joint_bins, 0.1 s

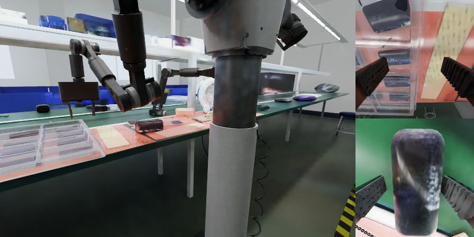R joints -39 98 61 -41 17 75 -1, 683 -75 30, 24 12 -96, 43 -90 0, 80. L joints -114 -107 86 -107 21 128 11, 473 439 97, 0 0 -100, 0 -100 0, 80. Camera -361 573 237, 76 -61 -21, -63 -78 0

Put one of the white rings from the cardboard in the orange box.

128 128 128 127 128 128 128 255 128 128 128 128 128 128 128 255
